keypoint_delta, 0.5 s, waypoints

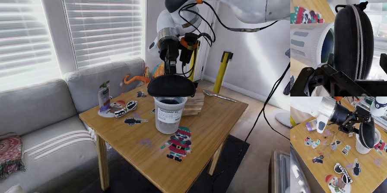R 91 230 499, -1 50 -86, 0 -86 -50, 79. Camera 418, 0 51 86, 100 -1 0

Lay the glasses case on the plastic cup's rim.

R501454562501504501500496497
